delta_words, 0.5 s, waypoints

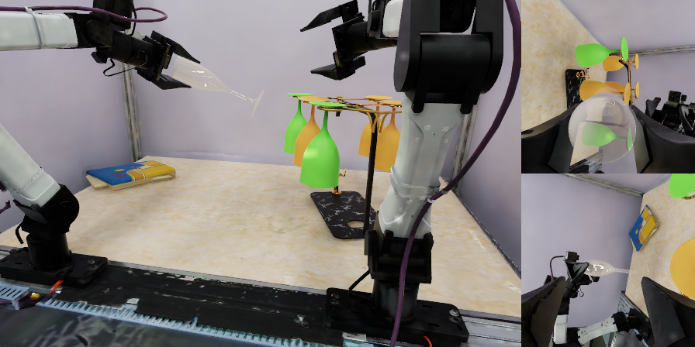R 120 -5 837, -57 11 81, 31 95 9, 86. L -172 46 863, 61 28 74, 41 -91 1, 55. Camera 403, 0 33 94, 100 0 0

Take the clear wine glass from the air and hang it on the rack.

R up 19 away 10 tipnear 3 cw 8 tipleft 13 open 1 L right 38 up 52 near 19 tipaway 1 ccw 3 tipright 17 close 11
